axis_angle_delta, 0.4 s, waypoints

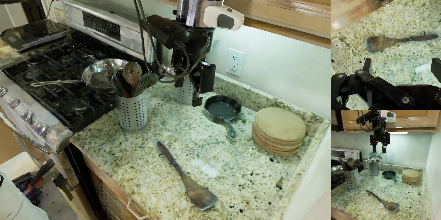R 438 -215 358, -16 -5 -99, 41 90 -11, 88. Camera 77 -473 706, 55 50 -67, 67 -74 0

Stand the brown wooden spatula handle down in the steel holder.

position: -0.7 -4.3 -11.0; rotation: 0.19 -0.03 -0.98 31.6
